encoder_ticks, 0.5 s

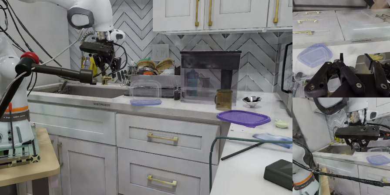R joints 5 -29 -33 -141 8 119 -64, 400 -148 148, 19 31 -93, -59 79 14, 53. Camera 41 -1202 252, 46 87 -19, 88 -47 0
2102,1719,1675,445,2137,3407,1315,53

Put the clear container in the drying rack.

2283,1880,1391,562,2367,3393,868,53
